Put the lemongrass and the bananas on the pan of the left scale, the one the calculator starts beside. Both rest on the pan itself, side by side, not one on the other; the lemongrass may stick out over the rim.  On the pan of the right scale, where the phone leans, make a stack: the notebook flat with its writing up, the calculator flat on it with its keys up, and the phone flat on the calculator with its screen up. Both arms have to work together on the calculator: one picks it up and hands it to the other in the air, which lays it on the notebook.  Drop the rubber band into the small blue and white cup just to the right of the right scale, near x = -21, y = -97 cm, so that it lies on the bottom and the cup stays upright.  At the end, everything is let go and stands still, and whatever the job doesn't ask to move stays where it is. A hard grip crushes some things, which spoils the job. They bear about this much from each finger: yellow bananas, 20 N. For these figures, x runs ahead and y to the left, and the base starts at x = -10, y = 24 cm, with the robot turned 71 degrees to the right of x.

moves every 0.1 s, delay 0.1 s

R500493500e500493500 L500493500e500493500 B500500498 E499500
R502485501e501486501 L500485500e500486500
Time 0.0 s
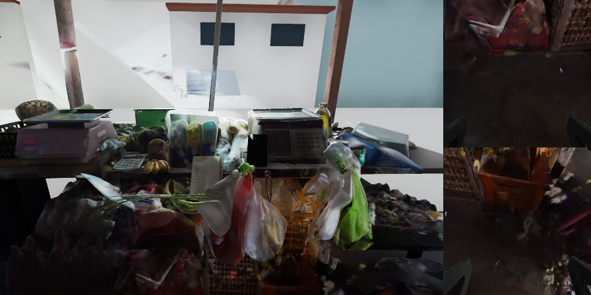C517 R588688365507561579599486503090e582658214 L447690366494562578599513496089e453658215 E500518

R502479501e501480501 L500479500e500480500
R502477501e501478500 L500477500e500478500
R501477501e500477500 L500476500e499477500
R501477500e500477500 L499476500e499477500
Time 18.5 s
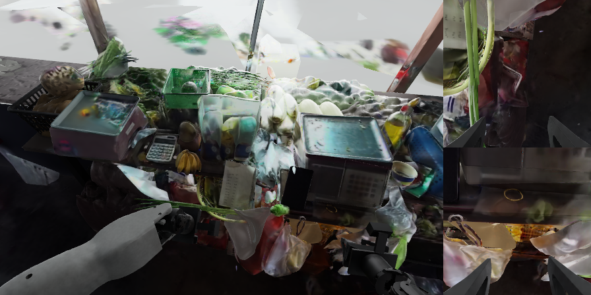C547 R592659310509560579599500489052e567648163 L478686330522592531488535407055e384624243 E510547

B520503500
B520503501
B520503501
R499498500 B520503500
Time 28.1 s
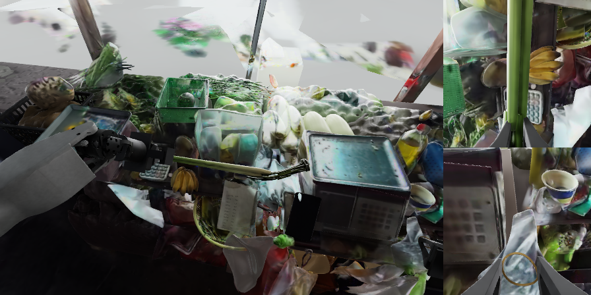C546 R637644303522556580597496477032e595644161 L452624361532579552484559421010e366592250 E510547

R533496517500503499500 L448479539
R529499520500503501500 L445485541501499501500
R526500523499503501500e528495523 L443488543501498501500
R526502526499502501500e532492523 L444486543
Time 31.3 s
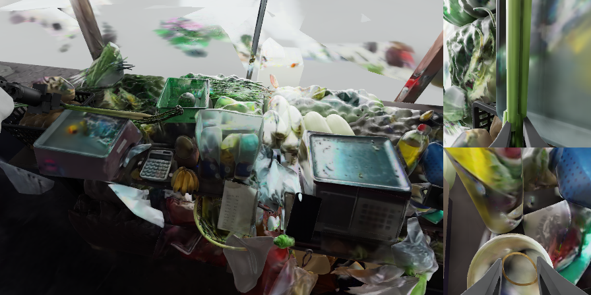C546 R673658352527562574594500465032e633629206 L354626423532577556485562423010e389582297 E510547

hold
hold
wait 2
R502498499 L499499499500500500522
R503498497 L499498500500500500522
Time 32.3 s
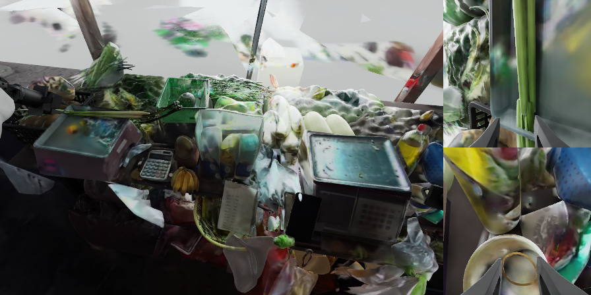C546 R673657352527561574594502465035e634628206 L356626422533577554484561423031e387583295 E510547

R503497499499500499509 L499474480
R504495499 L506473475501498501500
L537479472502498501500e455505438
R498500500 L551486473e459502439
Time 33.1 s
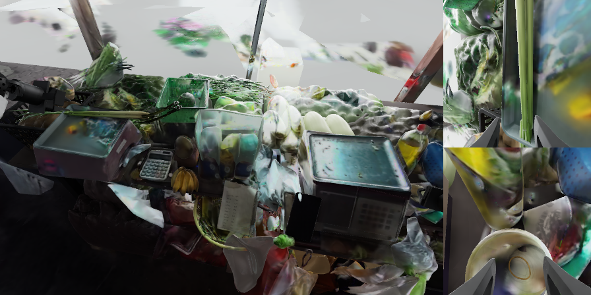C546 R674657350527562573594500465044e637625204 L371616411531575558486564424031e371585273 E510547

R499493498 L557494477e480489468
R496491495 L564495475502499500500e481488469
R497493495e509490494 L547497480e487490479
R497489494e511487491 L552497479503500501500
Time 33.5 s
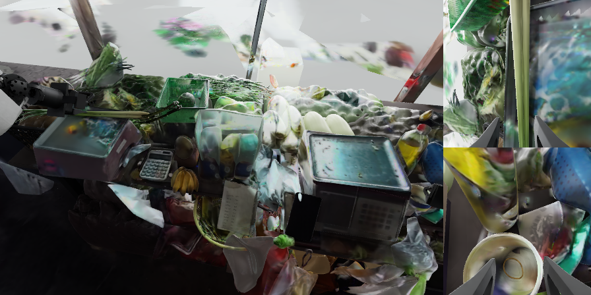C546 R674654349527562574594501465044e639623203 L391614404530573561487566426031e365583263 E510547

R500484491 L549500479505498501500
R500487494 L539502481504499500500
R497489494 L537508479503498500500
R496495495 L526506484503498501500
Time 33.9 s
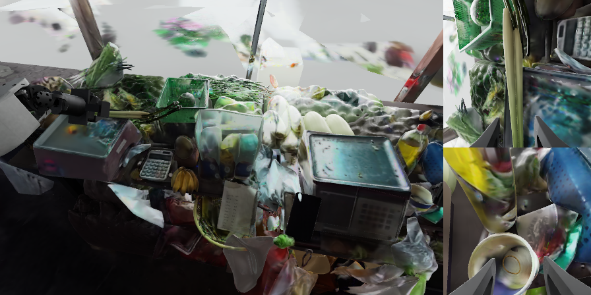C546 R675649347528561574594500465044e642620200 L407614398527569567490572431031e362580257 E510547

R496494495e510487493 L529507481504499501500
R497497497e511485495 L524508483505497500500
R500492497 L530512478507497500500
R501493498 L528514478505498500500
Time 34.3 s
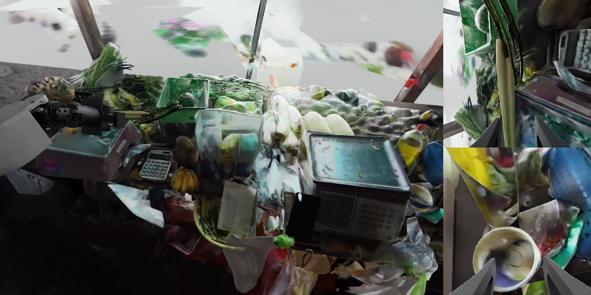C546 R674648345528562573594500465044e644618198 L418616392524562575492578438031e360578252 E510547

R498497499 L533521472506497501500
R497500499 L525515478506497501500
R497500500e507489499 L536520471509497500500
R497499500e509488499 L544525464513494500500
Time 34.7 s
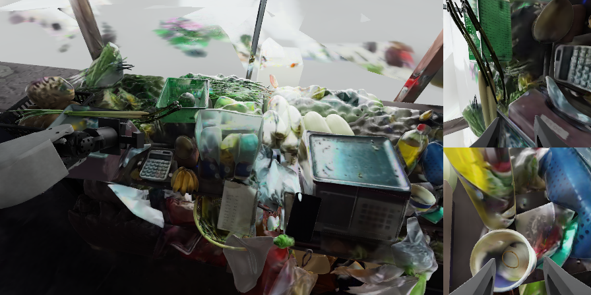C546 R673648345527562574593501464044e645616197 L429623383519554582494584446031e360582247 E510547

R500497500 L556530456514494499500
R503495501 L557545453511494498500e527567475
R499498500 L549540463514493498500e536573473
L542544472519491499506e546578469
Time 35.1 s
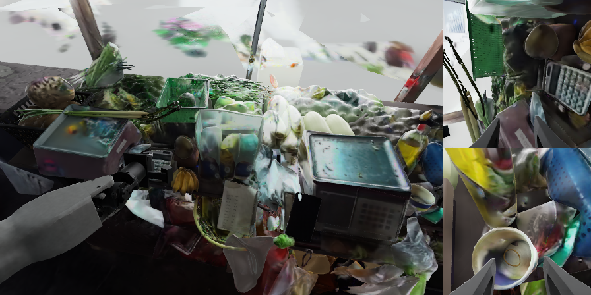C546 R674648345528562573594500465044e647615197 L448637367512540591497592460031e366599240 E510547

L543555472521490499506e559584463
Re507490500 L542575473522489499510e575592455
Re507490500 L541592473524487500507e593597448
R502497500 L542604474527486500510e611599445
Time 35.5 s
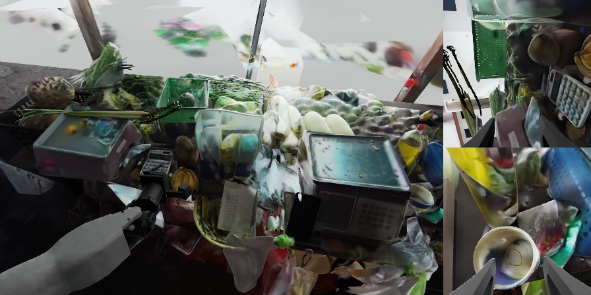C546 R673649344527563573594501465044e647614197 L455648363505523597499597477042e378618233 E510547

R502497501 L545615473529485501507e630599445
L545620479526487501500e633591455
L546624483523489501500e634583466
L545617486519492501500e625571475
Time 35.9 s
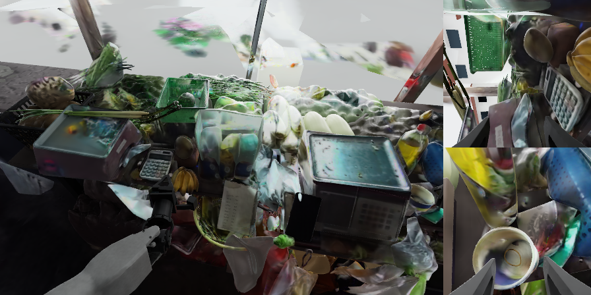C546 R673648345527562574594500465044e648613197 L456663363496508600500600492048e394632226 E510547

L544609489515494501500e614560484
Re504493500 L542590489512496501500e597547489
R500498500e504493500 L538570490509497500500e578535493
R501497499 L532551491506498500500e559524496
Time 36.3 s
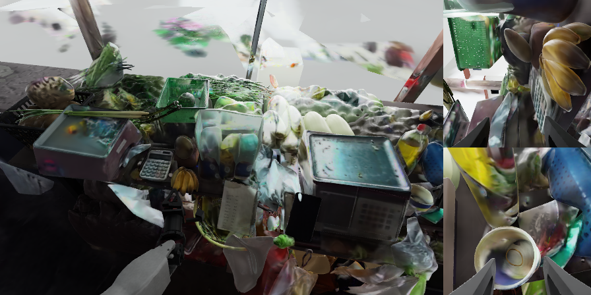C546 R673649345527562573594501465044e649612197 L461683362492498600499600502048e411643222 E510547

R501497500 L524532493503499499500e539514497
L513514496
L502498501
L495494504
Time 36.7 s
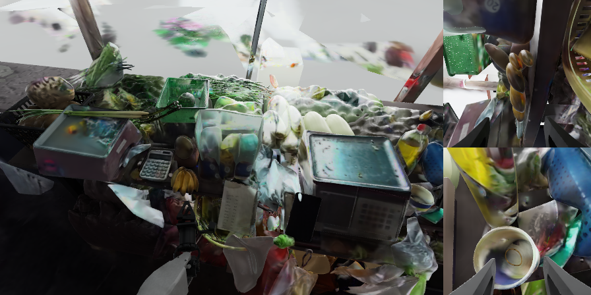C546 R673648345527562573594500465044e649611197 L468693359491496600500600504048e423648221 E510547

L497495503
L498496502
L498497501
L499497501
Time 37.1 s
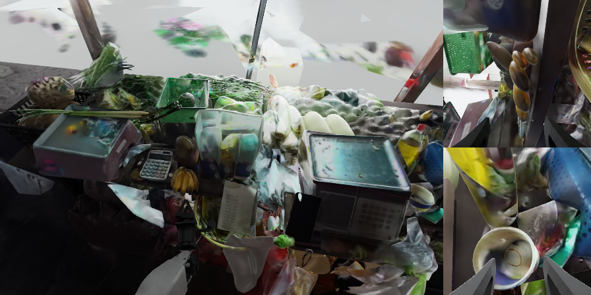C546 R673648345527562573594500465044e649611197 L468692360491496600500600504048e422648221 E510547

L499497501
L500498500
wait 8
L499498507
L497498513
L495497521500500500495
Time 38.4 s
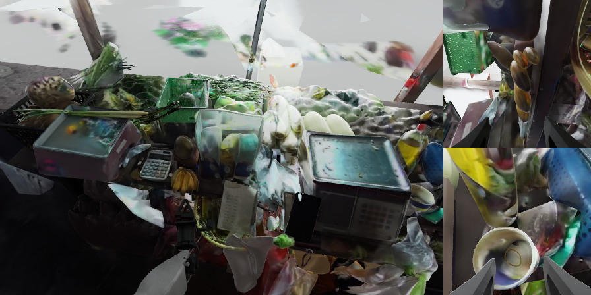C546 R673648345527562574594500465044e649611197 L467692363491495599500600505047e423649224 E510547

L494496526500500500495
L495497526
L496497523
L497497520
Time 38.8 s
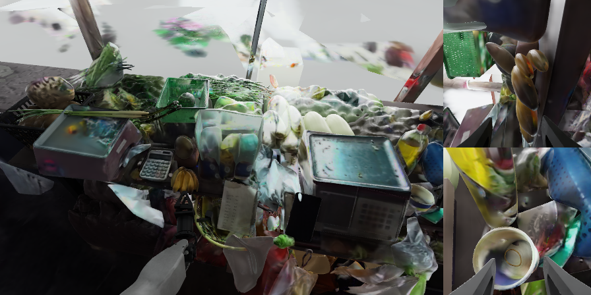C546 R673648345527562574594500465044e649611197 L465691371492494599499600506044e424649229 E510547

L498498518
L498498518
L499497519
L500496516
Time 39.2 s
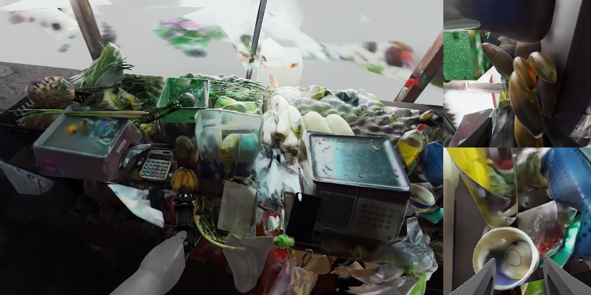C546 R673648345527562574594500465044e649611197 L464691378492494599498600506044e425649234 E510547

L501496512
L501497506500500499495
L501498502500500499495
L501498501500500499494
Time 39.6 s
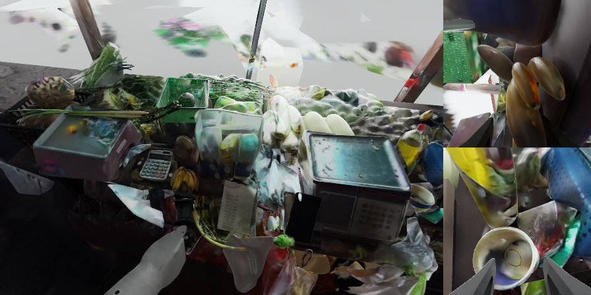C546 R673648345527562574594500465044e649611197 L464691381492495600498600505039e426649237 E510547

L501498501500500499494
L501498501500500500494
L501497502500500500494
L500497502500500500494
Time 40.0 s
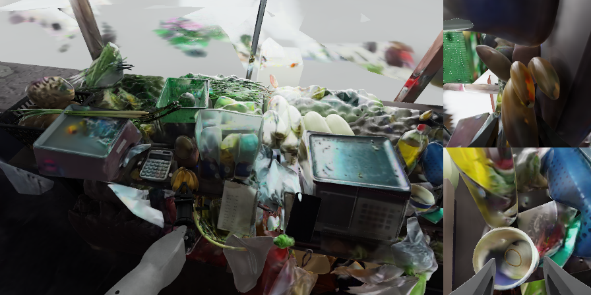C546 R673648345527562574594500465044e649611197 L464691381492496600499600504029e426649237 E510547

L500497501500500500494
L500497501500500500494
L500497501
L500497501501500500495
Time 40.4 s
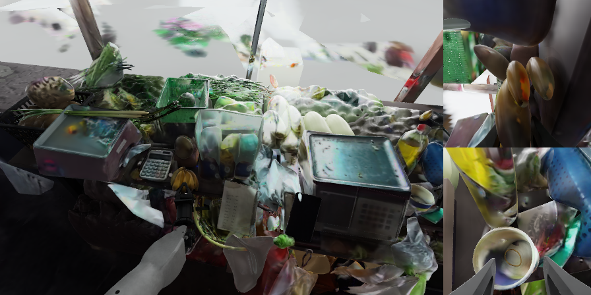C546 R673648345527562573594500465044e649611197 L464692381492496600499600504024e426649237 E510547

L500497501501500500495
L500497501500500500495
L500497501500500500507
L500492500
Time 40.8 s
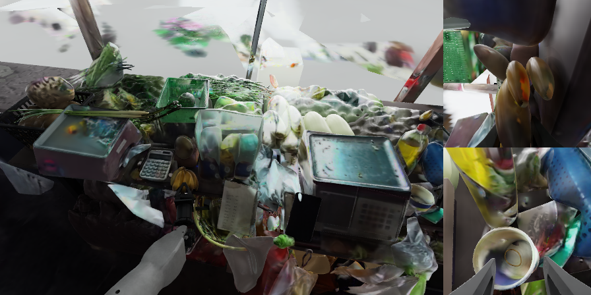C546 R673648345527562573594500465044e649611197 L464692381492496600499600504024e426649237 E510547

L501487500
L501481497
L499475495
L497471489503500501500
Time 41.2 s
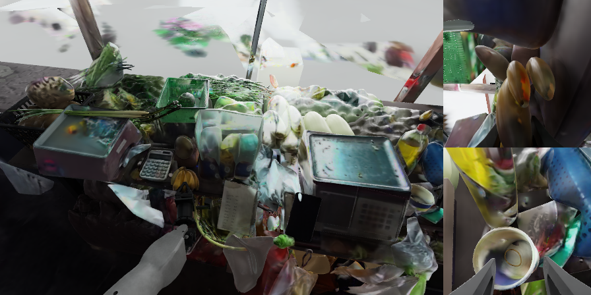C546 R673648345527562573594500465044e649611197 L464688380491499600500600501024e423648235 E510547

L496469484503500501500
L495469479503500501500
L494470476
L495474480
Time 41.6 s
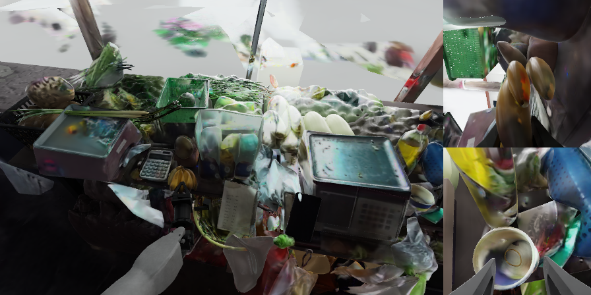C546 R673648345527562573594500465044e649611197 L463680372490499600501600501024e417646230 E510547

L496477485503501502500e492495482
L498484494e499498489
L500488497
L504492499
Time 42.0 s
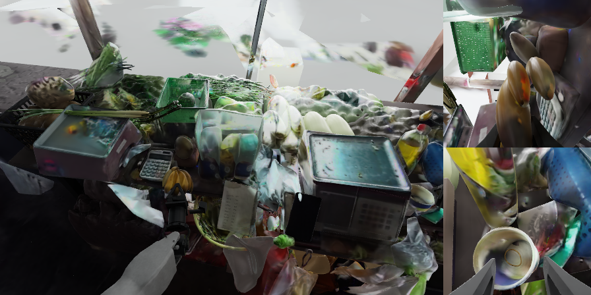C546 R673648345527562574594500465044e649611197 L461676369490498600499600502024e414645225 E510547

L503491500
L502491500
L502491500
L502491500
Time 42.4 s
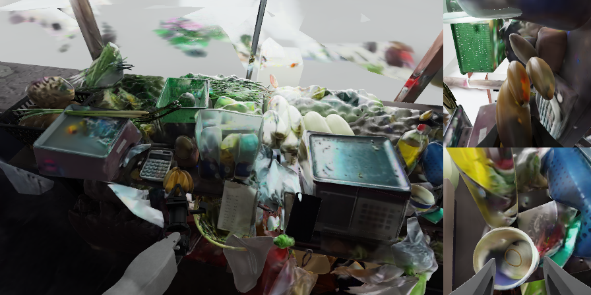C546 R673648345527562573594500465044e649611197 L461676369491497600499600502024e414645225 E510547

L501493500
L500496500
L499497500
L499498500
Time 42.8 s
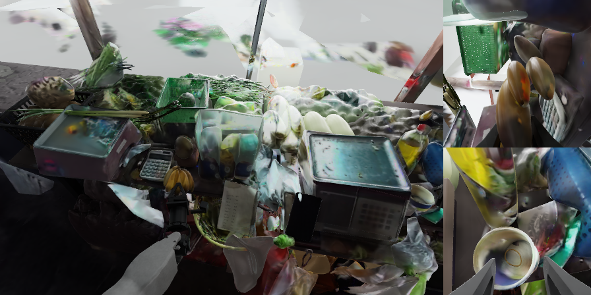C546 R673648345527562573594500465044e649611197 L462674369491496600499600504024e412644224 E510547

L500498500
L500498500
L500498501
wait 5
L495482499499501500500
L490467498498502500500
L484447496498503500500
L476437497497502501500
L477435496497503501500e460474494
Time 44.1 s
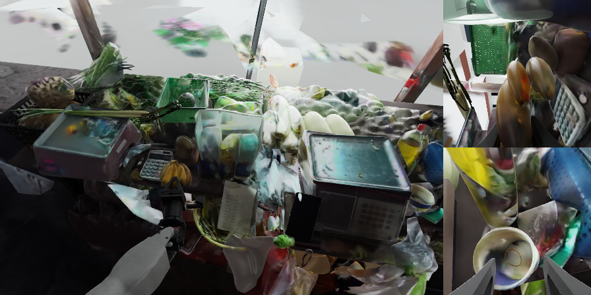C546 R673648345527562573594500465044e649611197 L457658368494501600501600499024e403639223 E510547

L480436494498504501500e465474493
L480442493497504500500
L481448494495505500500
L470451501496503501500
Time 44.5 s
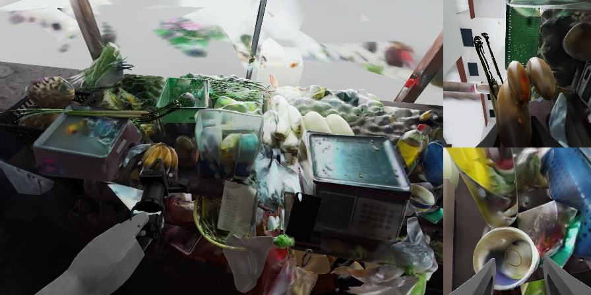C546 R673648345527562573594500465044e649611197 L449634367500506600501600494024e389629223 E510547

L464452505497502501500e470470499
L458462510495502501500e475472498
L454471512494501500500
L448480516493501501500
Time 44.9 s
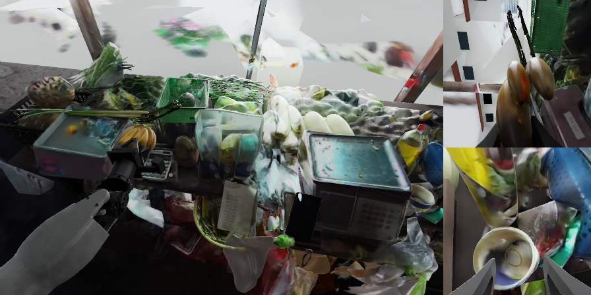C546 R673648345527562573594500465044e649611197 L429615372501511599501599489024e377617223 E510547

L442482520494500501500
L440488521494500501500
L442492520494500501500
L445500518493500501500
